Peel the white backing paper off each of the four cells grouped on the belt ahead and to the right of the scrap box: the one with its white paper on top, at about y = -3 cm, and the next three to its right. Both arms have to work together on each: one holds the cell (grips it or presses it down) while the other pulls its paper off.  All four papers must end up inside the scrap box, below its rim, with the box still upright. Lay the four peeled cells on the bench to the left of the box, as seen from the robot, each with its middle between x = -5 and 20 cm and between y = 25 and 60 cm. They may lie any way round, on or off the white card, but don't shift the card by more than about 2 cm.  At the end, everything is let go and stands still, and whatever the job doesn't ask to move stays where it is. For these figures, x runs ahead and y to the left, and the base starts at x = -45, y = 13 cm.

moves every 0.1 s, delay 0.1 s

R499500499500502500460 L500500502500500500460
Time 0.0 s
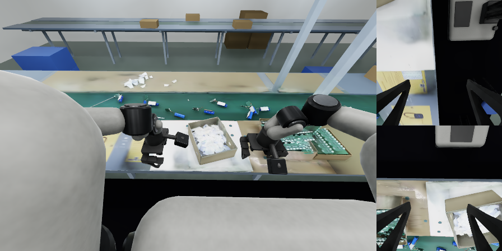C546 R564612322499600500400499503090e623543263 L475612324501600500496500400089e418525273

R498499498499503501460 L497500506500501501460
R493496495498511501467 L496501519501504502460
R488493492497520502488 L493501532501505504481
R480489485495530504500e501470494 L491499551502508506500e514500525
R477489480493537505500e496453495 L492499563503511507500e518502530
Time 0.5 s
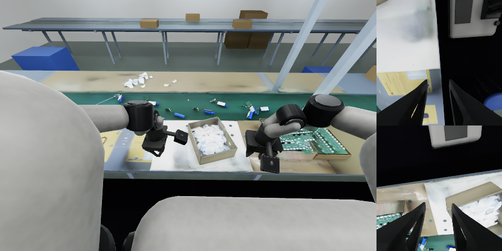C546 R559609320497600498403497525041e623538262 L474614332498600498491498400034e420527277

R476483483494540504500 L491498569504512508500
R476475492497544502500 L493500567502513507500
R474473494498543502500 L493500557502511506500
R472475493499539503500 L495499546502508505500
R477481495499530503500 L498499527500505503500
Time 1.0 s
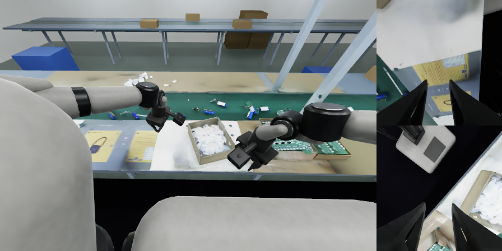C546 R546603310485598492448499585042e619520261 L469615362487599504471500404034e429531290

R482485496499522502500 L499499516501503502500
R490492498500513501500 L498499506
R496497497500506500500 L497499503
L497499502
Re497494501 L497499502
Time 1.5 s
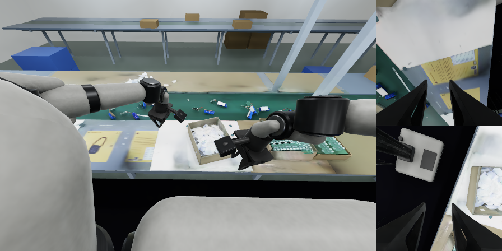C546 R540598308480598496474499597042e615514264 L470615368485599505467500406034e432532294

Re497494501 L497499502
L498499502
L498499501
hold
hold
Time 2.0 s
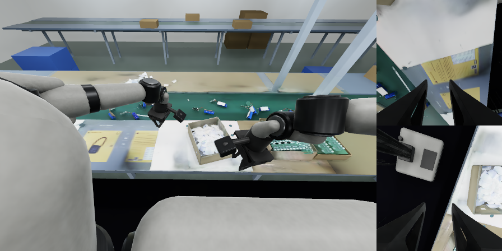C546 R540598308480598496475499597042e615513264 L469615368484599505467500406034e432532294

hold
hold
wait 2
B503497499
B507493499
B510490498
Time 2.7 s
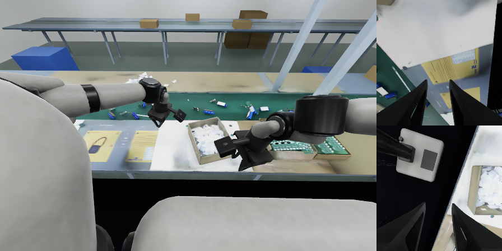C546 R540598308480598496475499597042e615512265 L469615368484599505467500406034e432532294

B513487498
B514486498
B514486498
B514486497
B514486497
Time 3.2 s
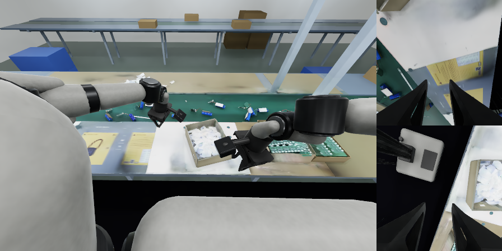C546 R539602306480598496476499597042e614517262 L469619366484599506467500406034e431537292

B514486497
B514486497
B514486498
B514486498
B514486497
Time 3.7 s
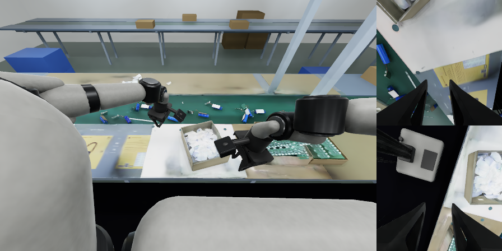C546 R538602305480598496476499597042e612517261 L467619365484599506467500406034e430537291

B514486497
B514486497
B513486498
B513486498
B513486497
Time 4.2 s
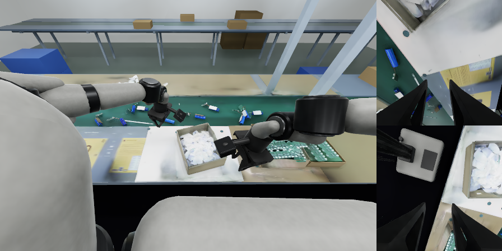C546 R540604306480598496476499597042e614518262 L470621367485599506466500406034e432538293

B514486497
B514486497
B514486497
B514486498
B514486498
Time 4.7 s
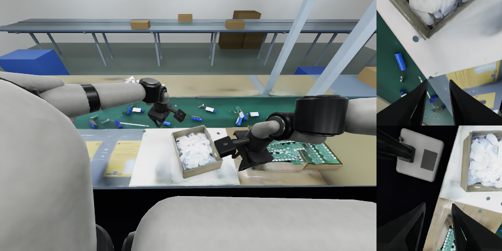C546 R539602306480598496475499597042e613516262 L468618366484599506467500406034e431536291

B514486497
B514486497
B514486497
B514486497
B514486498
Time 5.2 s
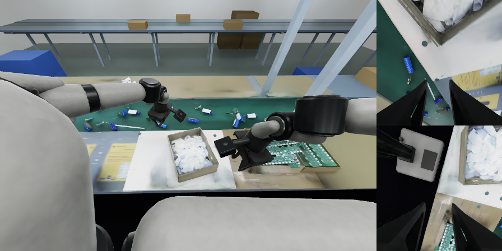C546 R538602305480598496476499597042e613517261 L467619365484599506467500406034e430537291

B514486498
B514486497
B514486497
B514486497
B514486498
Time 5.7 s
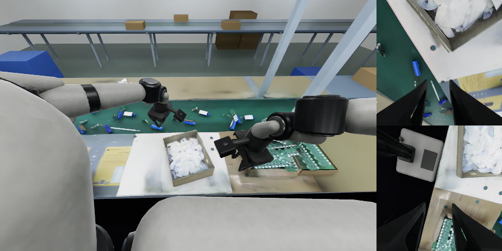C547 R537602307480598496475499597042e612516264 L465618367484599505468500405034e429536292

B514486497
B514486497
B514486497
B514486498
B514487498
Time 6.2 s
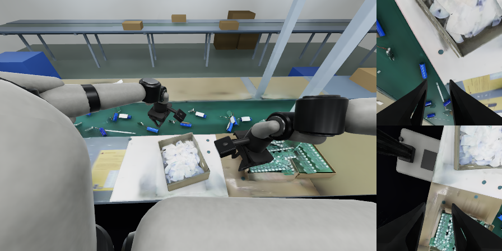C546 R535596306480598496477499597042e609511261 L466613368485599506465500406034e427531294

B514487497
B514486497
B513486497
B513486497
B514486498
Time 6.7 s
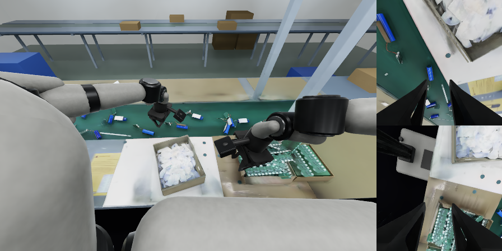C546 R539600307480598496474499597042e614515264 L467617366484599505468500405034e431535291

B514486498
B514486497
B514486497
B514486497
B514486497
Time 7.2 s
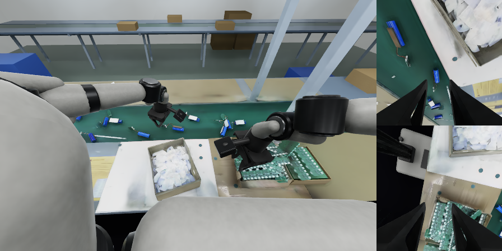C546 R539601305480598496475499597042e614515261 L468618365484599506467500406034e431535291

B514486498
B514486498
B514486497
B514486497
B514486497
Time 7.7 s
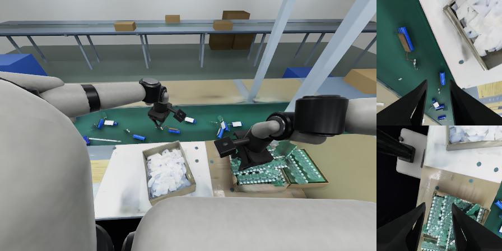C546 R540604304480598495474499597042e615518262 L468621363484599505469500405034e432538288

B514486498
B514486498
B514486497
B514486497
B514487497
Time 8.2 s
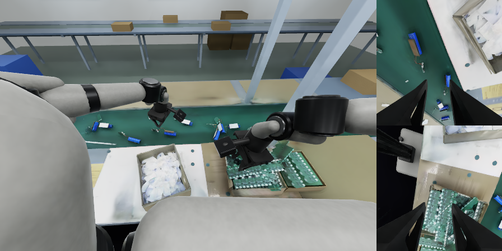C546 R542600305480598496475499597042e616515261 L471617365484599506467500406034e433535290

B514487497
B514487498
B513486498
B513486497
B514486497
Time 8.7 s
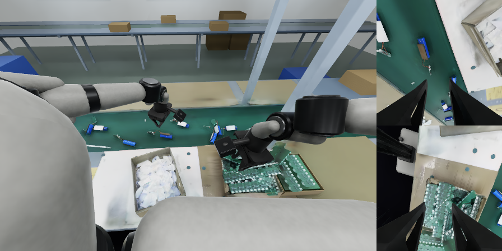C546 R539604305480598496475499597042e614518261 L468621365484599506467500406034e431538290

B514486497
B514486497
B514486498
B514486498
B514486497
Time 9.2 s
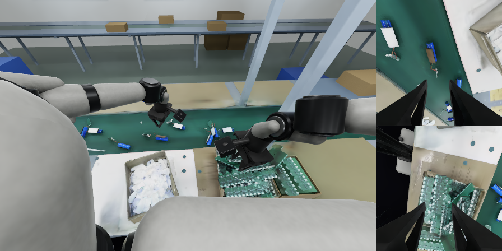C546 R534601307480598496475499597042e608515264 L463618368484599506467500406034e426535293

B514486497
B514486497
B514486497
B514486498
B514486498
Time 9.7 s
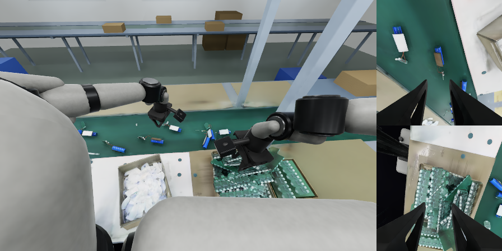C546 R539600303480598496477499597042e613514259 L469616365485599506466500406034e431534291

B514486498
B514486497
B514486497
B514486497
B514486497
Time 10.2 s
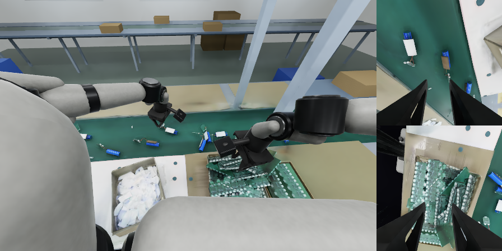C546 R542600304480598496475499597042e616514261 L471617364484599505467500405034e434534290

B514487497
B514487497
B514487498
B514486498
B514486498
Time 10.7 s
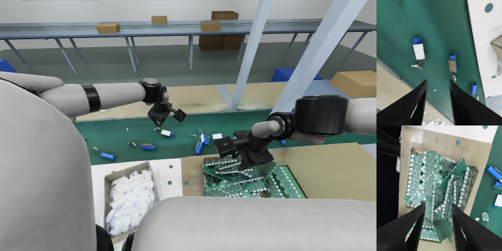C546 R539600305480598496476499597042e613514262 L468617366484599506467500406034e430534291

B514486497
B514486497
B514486497
B514486497
B514486497
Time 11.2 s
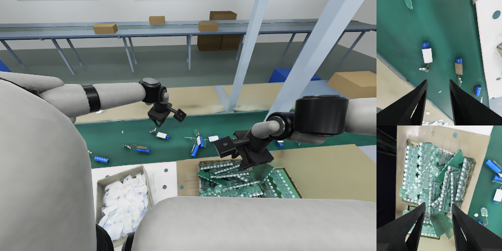C547 R540602303480598496475499597042e615516260 L469619364484599506467500406034e432536289

B514486498
B514486498
B514486497
B514486497
B510490498
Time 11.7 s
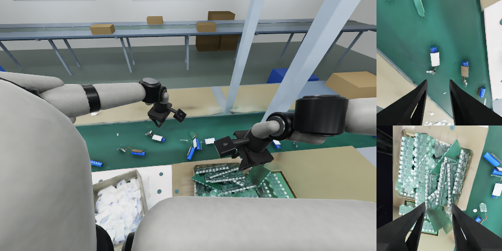C546 R538600307480598496476499597042e612515263 L467617368484599506467500406034e429535293

B507494499
hold
hold
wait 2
L499504501500499501500
L498508502500498502500
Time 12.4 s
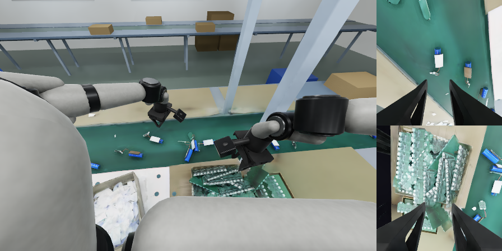C546 R540600304480598496476499597042e615514261 L469617365484599506467500406034e432535290

L495518503500497504500
L495524503501496505500
L497529498500497504500
L501527497
L501530498
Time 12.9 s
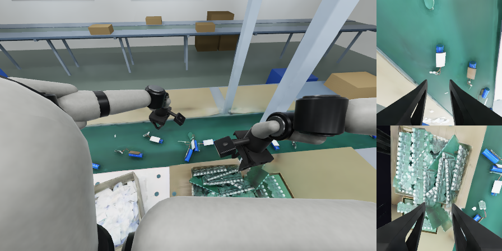C546 R540600304480598496476499597042e615514261 L467624367478597507471501404034e435539293

L500536498
L501537496
L502533496
L503522497
L503513498
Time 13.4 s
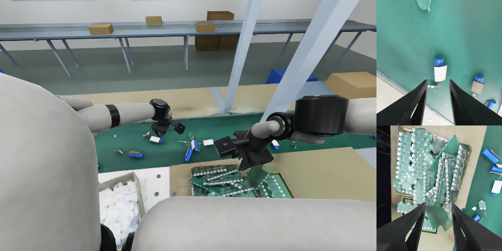C546 R540600304480598496476499597042e615514261 L466638367477597507472500404034e438547294

L502505500
L501503500
L501503499
L501503499
L501502499
hold
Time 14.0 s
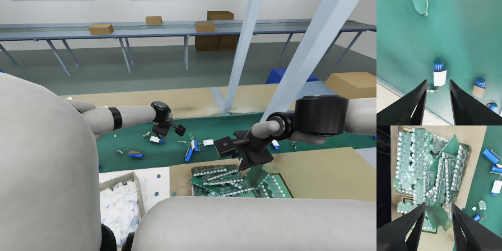C546 R540600304480598496476499597042e615514261 L467640367477597507472500404034e439549295

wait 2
L500502499
L500503499
L501509499
L502515499
L503521498
L503524498
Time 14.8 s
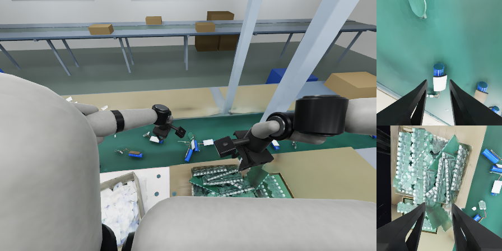C546 R540600304480598496476499597042e615514261 L467645366477597507472500404034e440551295

L501521499
L501519499
L502511500
L502506499
hold
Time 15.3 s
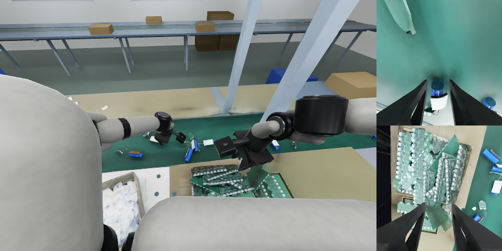C546 R540600304480598496476499597042e615514261 L468653366477597507472500404034e443556296

hold
hold
hold
L499500501500500500465
L500500500500500500465
L500500500500500500481
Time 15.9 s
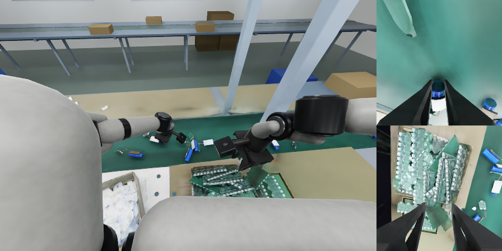C546 R540600304480598496476499597042e614514260 L468654366478597507472500404019e443556296

L500500500500500500482
L500500500500500500482
L501500500500500500482
L500497500
L500495500
L500481500
Re494489500 L498469500
Re492486500 L495449503
R499498503 L494437503
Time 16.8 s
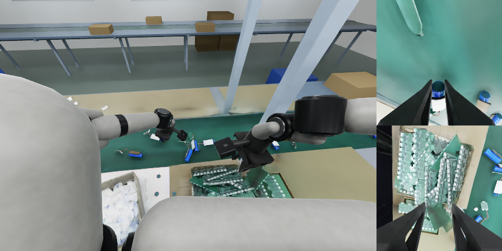C546 R540600304480598495476500597042e614513260 L469646366479598506471500404019e440552295

R498499501 L495429501500502502490
R500502498 L495427500500504503490
R499501500e493488500 L498433494498513506490
R498500500500500502500e492486499 L501439488496522509490
R496496505502501505500 L504455481494531513490
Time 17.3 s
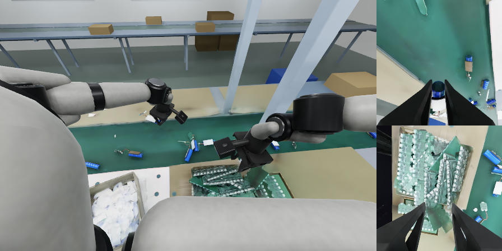C546 R539600304479598495475500597042e612510260 L470613364475596507457496410019e434532291

R494495505503502508500 L505467480495536515490
R490495504504503512500 L506483477493538515490
R486493504505503516500e502495486 L507492476493539516490e505476493
R482491504505503519500e501495486 L507495477493540516490e507477494
R485491507506504519500 L511494479494541515490
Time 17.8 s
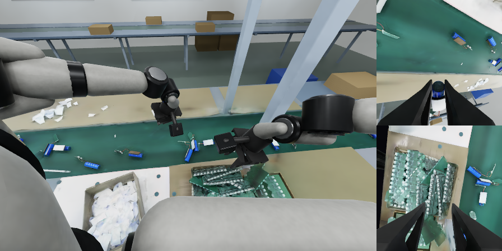C546 R532597305459591502478487597042e613509256 L473604351459589519415470458019e433518286

R485491509507504519500 L515492481495541514490
R484494505505504519500 L513496477494540515490
R484494505505504519500 L512497477493540516490
R484494505505503519500 L513496478493541515490
R485494505505503519500e499507509 L514496478493541515490
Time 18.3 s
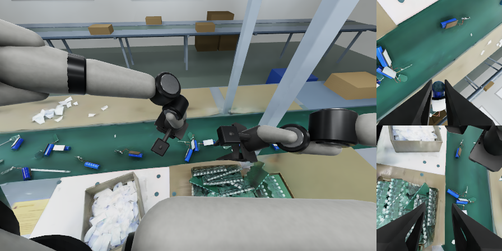C546 R522591310430570516489468594042e615511254 L479602340459582541421446528019e436512285

R485494505505503519500e498508513 L513497477493540515490
R482495506505503517500 L514498477493541515490
R481497507504502516500 L513498476493541515490
R482508508502501511500 L512499477493538514490
R482514511502501507500 L511500478494534513490
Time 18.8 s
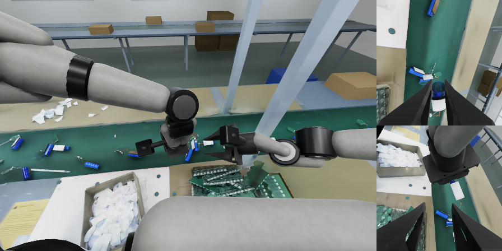C546 R513588313414544524504458591042e614518261 L486601328475578557479438576019e438510285

R482516509501500504500 L507502482495525509490e503495497
R484516508 L503503485495517507490e507485494
R491511507 L502496497500510504490
R496507504 L506494502502505501490
R500504503 L501499498e507489498
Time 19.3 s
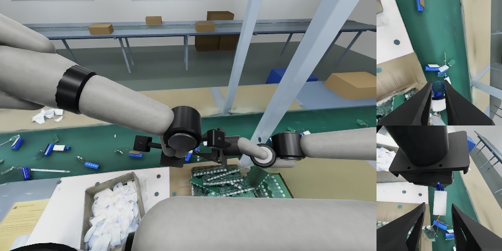C546 R505594316411538524506457590042e612528272 L488602322485579559515442580019e439508284

R502503504 Le507489498
R502502503 L500498502
R502502503 L499499502
R503502503
R503502503
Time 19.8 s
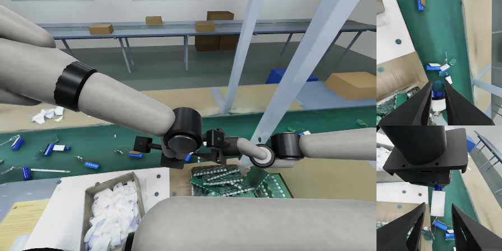C546 R505594316411538524506457590042e612528272 L489602321485579559516443581019e440506284

R502501502
hold
hold
hold
hold
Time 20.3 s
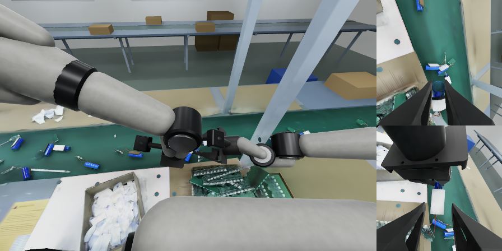C546 R506595317411539525507457590042e612528272 L489601321485579560516442580019e441506284

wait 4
R499501500
R498502500499501500500
R495506501
R493510501499502500500
R491514503
R491516505
R492514507
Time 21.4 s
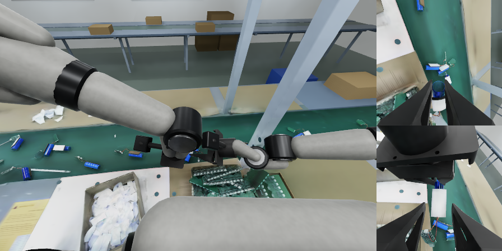C546 R503599318412539527509458591042e610531275 L489601321485579559516443580019e441506284

R493510507e499519504
R495506504e501516501
R498506499
R498503498
R499502499
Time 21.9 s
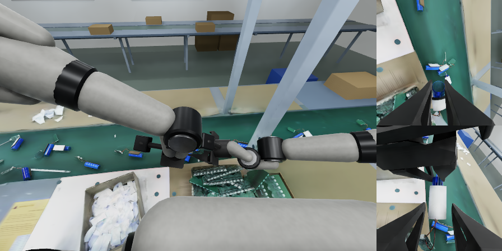C546 R502603321412539528510458590042e609537277 L489601321485579559516443580019e441506284

R499501499
R498501498
R498501499
R499500500
hold
hold
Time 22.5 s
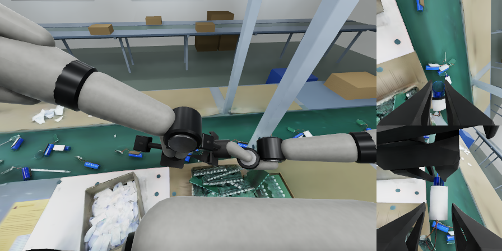C546 R501603321412539527509458590042e609538278 L489601321485579559516443580019e441506284

hold
R501500500500501500495
R500500500500501500495
R499500500500501500495
R500500500500500500495
R500499500500500501495
R500499500500500501495
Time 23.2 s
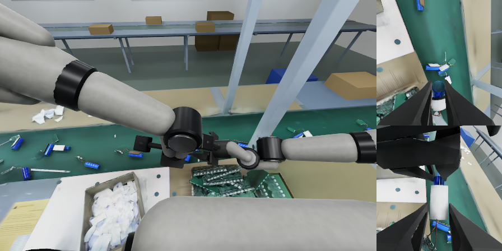C546 R501603321412540527509458590032e609538278 L489601321485579559516443580019e441506284

R500500500500501500495
R500500500500500500495
R500499500500500500495
R500500500500500500495
R500500500500500500508
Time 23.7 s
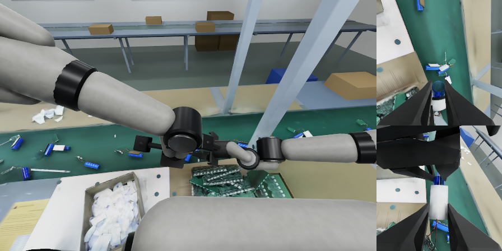C546 R501603321412540527510458590028e609538277 L489601321485579559516443580019e441506284

R501499500
R501499499
R504495497
R507491495
R511488494
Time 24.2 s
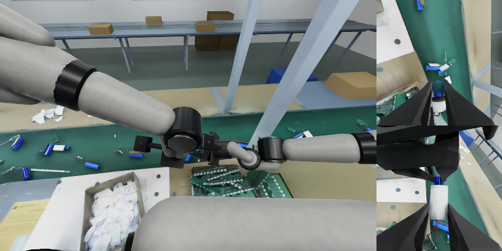C546 R502602320412539528510458590028e610537276 L489601321485579559516443580019e441506284

R513487493
R512489493
R510490494e508491486
R506495495e506496490
R504498498
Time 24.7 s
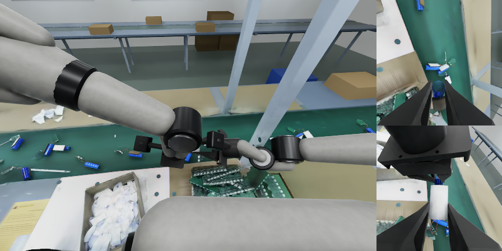C546 R507596317412539528510458590028e613531271 L489601321485579559516443580019e441506284

R502501499
R501501499
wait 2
L498500499500499499490
L497500498500497498490
L489500494501490494490e495490487
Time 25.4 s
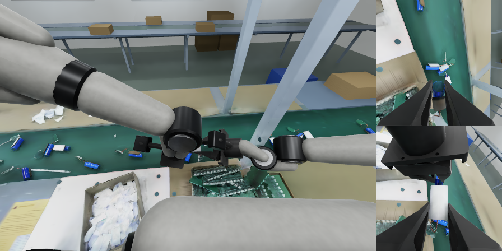C546 R507596317412539528510458590028e614530270 L488601321485579559515443581019e440505282

L483499489503484491490e489488478
L469495485505475487490
R500501500 L463496480505468482490
R493504497498501498500 L453499475503463481490
R487507494497503495500 L452498475504462480490e474496421
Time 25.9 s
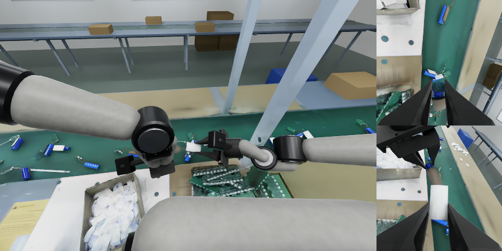C546 R507596317413540528510458590028e613531271 L476602313480581555469442575019e430503266

R469511485494506491500 L449499474503462480490e483500413
R456517478491508487500 L448500473503463480490
R441518470488507484500 L445502473503463481490
R434520466487507483500 L441506470501463482490
R430517464487502486500e425616525 L436507471502463483490
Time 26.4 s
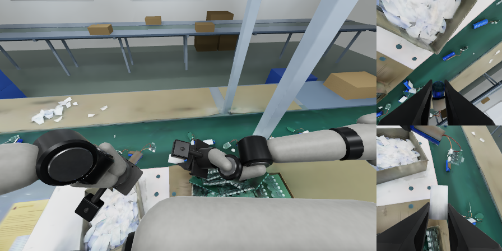C546 R490605310431565532514469594028e600545284 L450603298478588542414462535019e423505226

R430518459484499488500 L436510467501463483490
R435519459484496488500e405589485 L433513464500463484490
R433510461486492491500e409544491 L431514465500464485490e512493486
R438503468490486492500 L429518467500465487490e503485506
R442504471492483492500 L431528458497466487490
